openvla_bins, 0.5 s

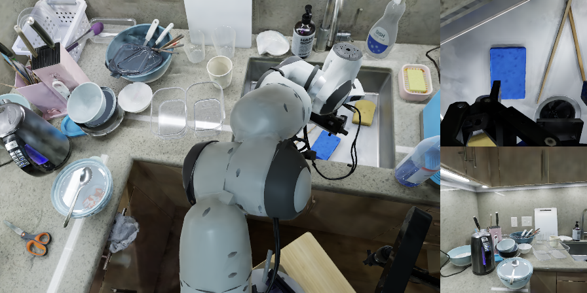R 324 -64 1053, 6 49 87, -80 -50 34, 88. Camera 964, -11 -43 -89

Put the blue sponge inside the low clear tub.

152 139 156 128 128 128 254
